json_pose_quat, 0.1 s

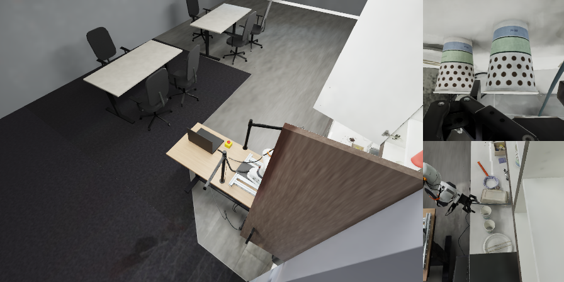R 473 228 109, 80 -33 -50, 38 93 0, 89. Camera 152 -1082 1880, -37 50 -78, 81 59 0
{"arm": {"position": [0.473, 0.228, 0.109], "rotation": [0.492, 0.166, 0.849, -0.099], "gripper": 0.089}}

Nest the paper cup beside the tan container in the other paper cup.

{"arm": {"position": [0.475, 0.228, 0.106], "rotation": [0.490, 0.166, 0.850, -0.099]}}
